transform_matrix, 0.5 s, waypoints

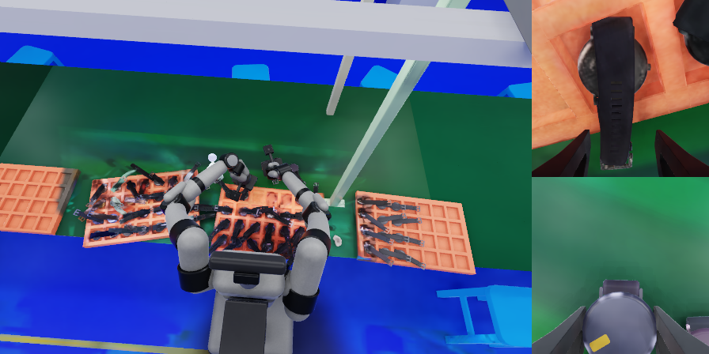R 601 -11 34, 57 27 -77, 43 -90 0, 43. L 465 83 59, 14 -3 -99, 35 94 2, 43. Camera -126 -37 1303, 46 2 -89, 9 -100 2
right matrix: 0.699 0.433 0.569 0.601 0.334 -0.901 0.275 -0.011 0.632 -0.002 -0.775 0.034; gripper: 0.043
left matrix: -0.927 0.348 0.137 0.465 0.347 0.937 -0.032 0.083 -0.139 0.018 -0.990 0.059; gripper: 0.043

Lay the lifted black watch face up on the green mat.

right matrix: 0.698 0.438 0.567 0.602 0.331 -0.899 0.286 -0.010 0.635 -0.012 -0.772 0.030; gripper: 0.032
left matrix: -0.929 0.347 0.130 0.463 0.344 0.938 -0.043 0.081 -0.136 0.005 -0.991 0.048; gripper: 0.044
